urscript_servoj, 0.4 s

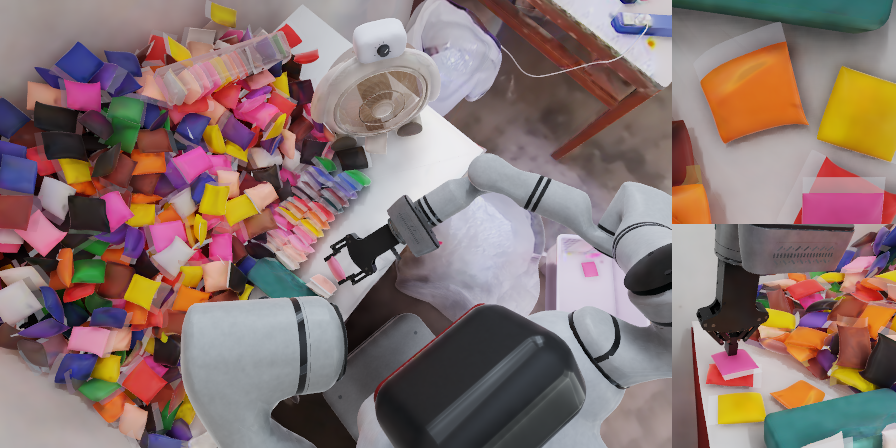R joints 8 98 -114 -83 -77 -57 84, 271 -35 77, 14 86 -48, 99 -11 9, 48. L joints -128 -103 54 -110 127 12 -90, 186 214 43, -9 22 -97, -93 -37 1, 0. Camera 180 42 849, 21 -16 -97, -61 -79 0
servoj([0.1449, 1.7110, -1.9935, -1.4430, -1.3520, -0.9992, 1.4631]) # right
rq_move(63) # right
servoj([-2.2290, -1.8047, 0.9408, -1.9166, 2.2243, 0.2097, -1.5752]) # left
rq_move(255) # left

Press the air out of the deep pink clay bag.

servoj([0.2862, 1.6830, -2.0627, -1.4650, -1.4788, -0.9776, 1.6408]) # right
rq_move(143) # right
servoj([-2.2025, -1.8206, 0.9328, -1.8965, 2.2214, 0.1925, -1.5748]) # left
